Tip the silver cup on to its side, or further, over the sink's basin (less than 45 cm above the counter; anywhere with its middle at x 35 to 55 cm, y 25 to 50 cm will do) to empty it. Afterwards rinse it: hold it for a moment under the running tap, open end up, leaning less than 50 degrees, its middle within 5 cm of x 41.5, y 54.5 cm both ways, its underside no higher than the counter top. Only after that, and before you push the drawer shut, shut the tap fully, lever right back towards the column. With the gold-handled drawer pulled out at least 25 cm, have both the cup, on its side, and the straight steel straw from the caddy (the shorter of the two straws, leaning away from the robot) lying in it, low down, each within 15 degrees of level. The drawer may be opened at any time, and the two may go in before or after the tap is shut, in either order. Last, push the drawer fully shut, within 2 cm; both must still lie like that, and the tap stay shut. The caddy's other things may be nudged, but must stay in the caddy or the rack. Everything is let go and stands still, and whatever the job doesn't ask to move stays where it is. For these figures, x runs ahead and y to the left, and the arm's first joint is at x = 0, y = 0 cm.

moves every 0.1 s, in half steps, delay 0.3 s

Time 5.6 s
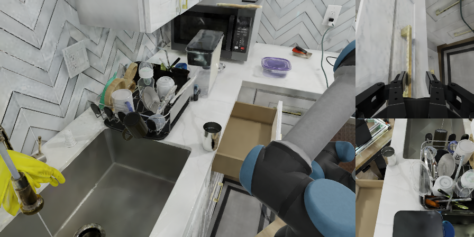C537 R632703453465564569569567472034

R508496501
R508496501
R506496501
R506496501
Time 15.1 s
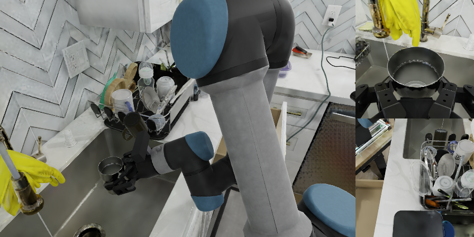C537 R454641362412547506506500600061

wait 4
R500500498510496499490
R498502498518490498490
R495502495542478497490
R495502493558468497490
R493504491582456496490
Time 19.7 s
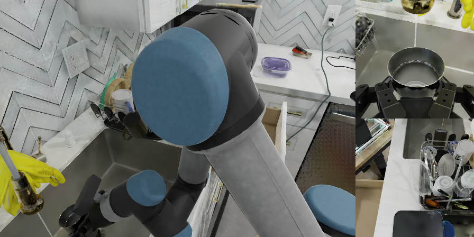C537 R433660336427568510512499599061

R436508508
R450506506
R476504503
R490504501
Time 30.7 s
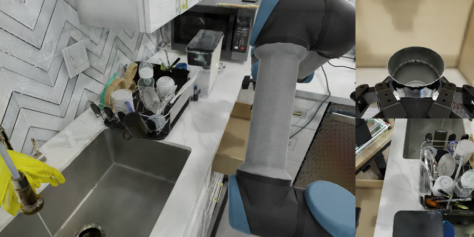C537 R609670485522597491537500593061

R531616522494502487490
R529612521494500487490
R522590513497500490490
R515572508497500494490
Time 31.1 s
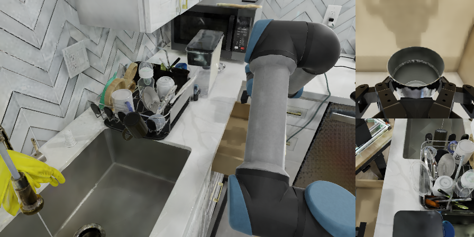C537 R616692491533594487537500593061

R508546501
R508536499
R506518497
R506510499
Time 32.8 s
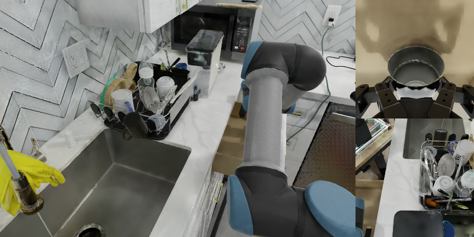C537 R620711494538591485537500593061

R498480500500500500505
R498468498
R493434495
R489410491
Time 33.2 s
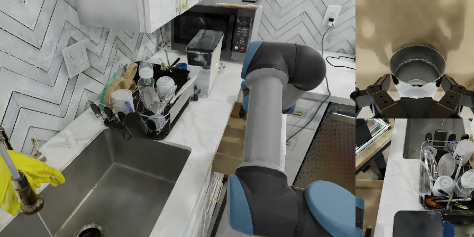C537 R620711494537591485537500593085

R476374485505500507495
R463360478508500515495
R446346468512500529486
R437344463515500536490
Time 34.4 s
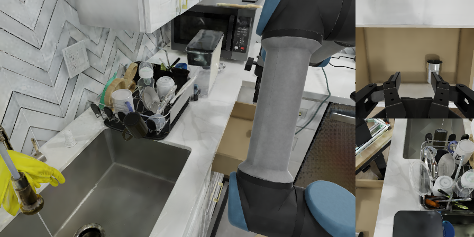C537 R593645482491600501537502593051

R355392518505502542489
R355390518505502542494
R355392518505500540489
R355390518503500540494
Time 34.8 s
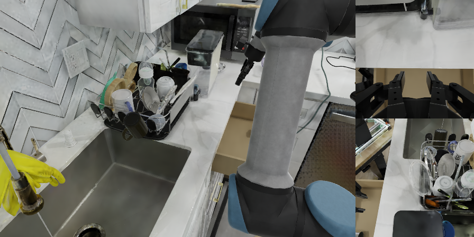C537 R569625482465594505537509592037

R354398522503500538489
R352406526504502536494
R358444540503502526493
R363472553502502518500
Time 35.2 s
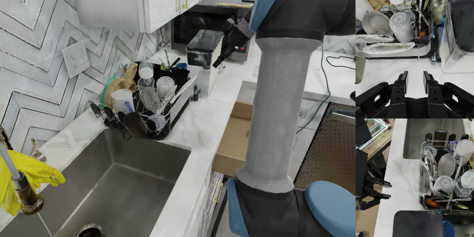C537 R543606486442581507535516592026

R373508564501500508500
R381520567
R397532561
R410534555
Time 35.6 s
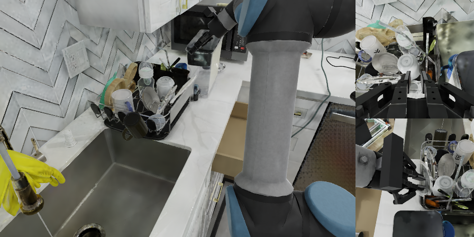C537 R518597494431571509533520592019

R438528540
R457522529
R481510512
R488504503
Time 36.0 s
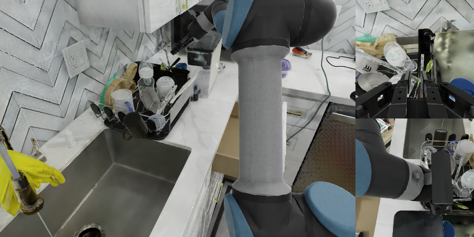C537 R500603505430571509533520592019

R496498499
R496498499
R496498499
R496498499
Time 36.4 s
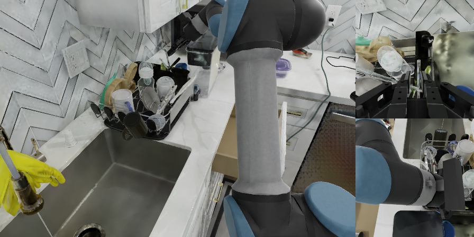C537 R497605508430571509533520592019

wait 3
R490506503
R483516508
R471530512
R465536514
R465536514
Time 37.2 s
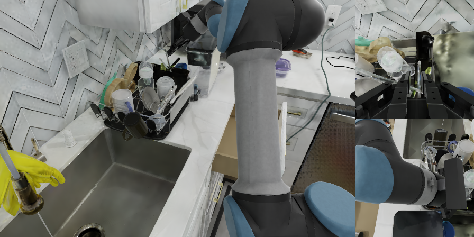C537 R496606508430571509533520592019

R469534514
R475528509
R479524507
R488514503500500500481
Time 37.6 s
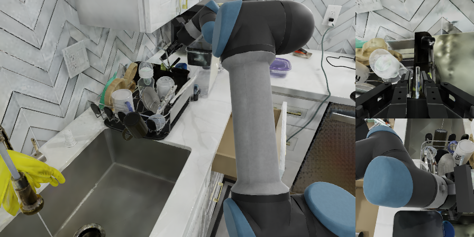C537 R490611510430571510533520592019

R494508503500500500481
R500504502500500500484
R500504502500500500493
R500504502500500500493
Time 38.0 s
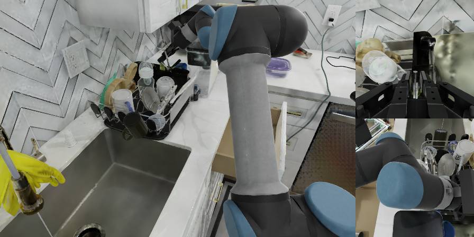C537 R486615511430571510533520592012

R500504502498500500493
hold
hold
hold
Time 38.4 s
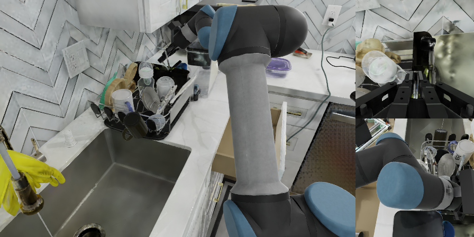C537 R486615511430571510533520592007

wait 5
R498494502503502506493
R499486504506504513493
R497470506511508521493
R497458508513510525493
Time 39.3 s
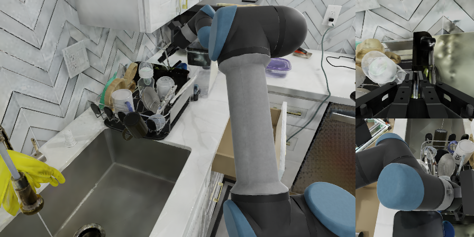C537 R486615512430570509533520592007

R497446508513510527493
R497438508516508528493
R499432506515508526493
R500430504517506526493
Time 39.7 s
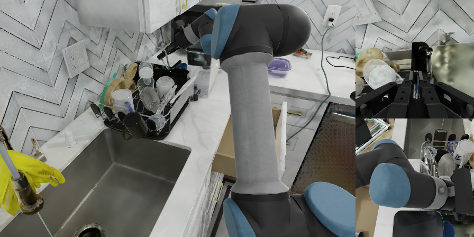C537 R486610513422560517535519592007

R506430501515506524493
R510430499517504526493
R516436496515504524493
R518440496515502524493
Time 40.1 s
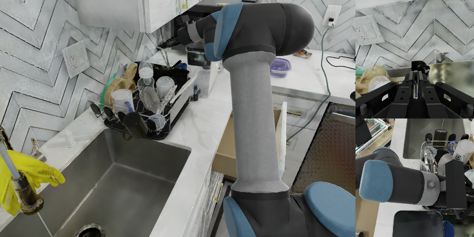C537 R485600515414544526536516592007

R522446495513500523493
R522448497513500525493
R536456500510496519493
R547464504510494513493
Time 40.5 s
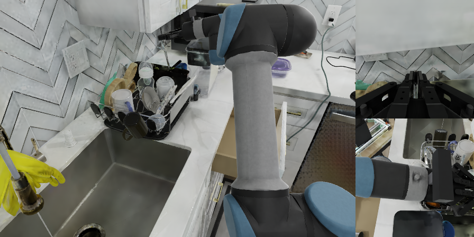C537 R487588514409527531535512593007

R568474494507494505493
R577478485
R589476469501504492493
R592470462500508482493
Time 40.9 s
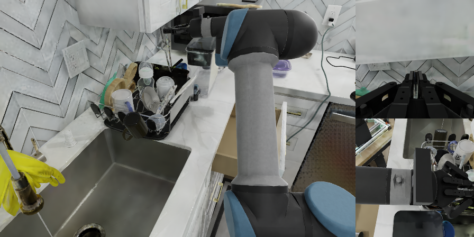C537 R494582514406515530532510594007

R591466455498518464493
R587466455496524452493
R578492450498518450493
R574518449499504456493
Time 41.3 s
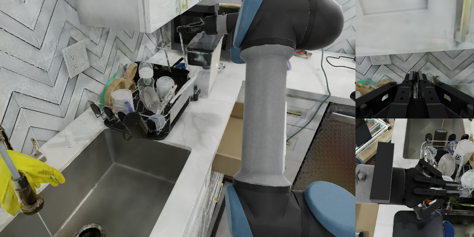C537 R510579509408522533535508593007

R569562441501484462493
R571588437502474464493
R574612432504464463493
R576616430503464461493
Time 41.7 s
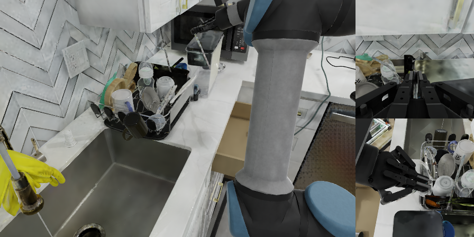C537 R524580501421548539543498590007

R578618428503462461493
R578618428501462462493
R578618430501462462493
R576620430501462462493
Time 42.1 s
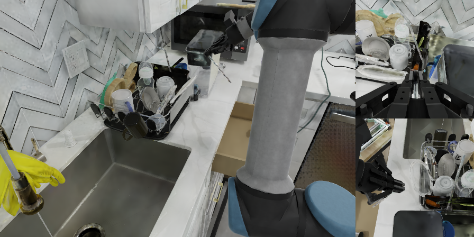C537 R538601489428566523521489597007

R578622430501462462493
R578624430501462462493
R578624430501462462493
R578624430501464462493
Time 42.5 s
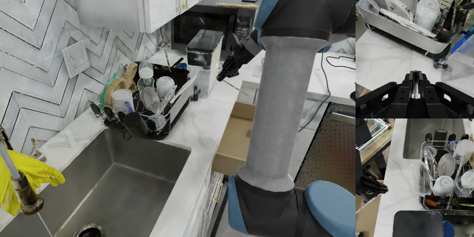C537 R552624476443582507493486599007

R578624432501464462493
R579624434501464462493
R572624443502468468493
R564626450503472471493
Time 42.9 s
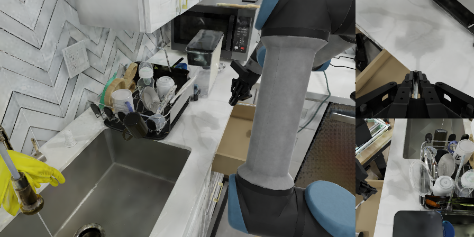C537 R566647463465594497466490594007

R554626461503480477493
R546626468504486481493
R539626477506492487493
R536624481507494489493
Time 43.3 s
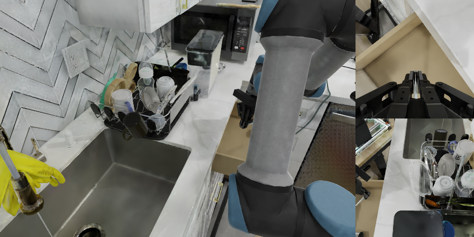C537 R579670453486599493447498585007

R531616486505496491493
R529610486503496492493
R519590492503498496493
R511574493
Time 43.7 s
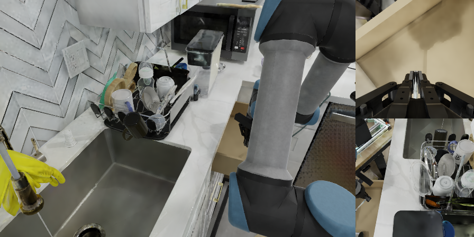C537 R586694450495600497442500582007

R504548498
R504536500
R502514502
R502504502
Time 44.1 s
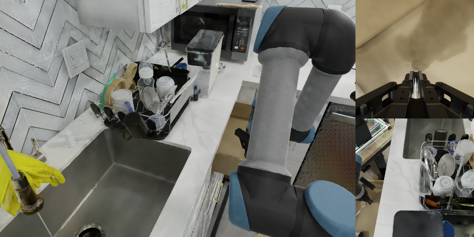C537 R589710448498600498441500581007

R502496504
R502496504
R502496504
R502496502
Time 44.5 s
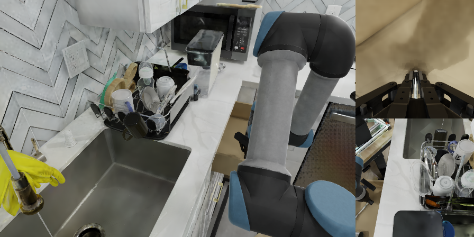C537 R589713448497600498441500581007

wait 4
R500498500500498500517
R500496500500498500517
R500494500500500500517
R500492500500500500506
R501482496
R503472494
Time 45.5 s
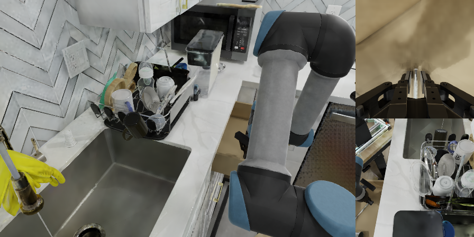C537 R589713448498600499441500581021

R507442489
R510420485500502500500
R523390471500508502500
R536378461499516506500
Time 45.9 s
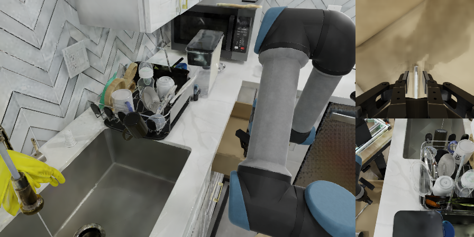C537 R590708448498600499441500581024

R556380445499530512500
R566392433500540518500
R581416420503554524500
R586430415503560526500
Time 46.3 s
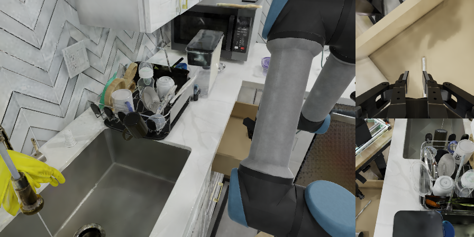C537 R595689443495600499447498585024

R583462419501558524500
R574478428501550522500
R555524443500536516500
R544554452501528512500
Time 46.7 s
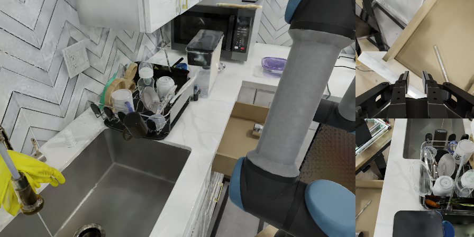C537 R610673428482598505479491597024

R524584469499514508500
R514592480501508506500
R503576490
R501556494
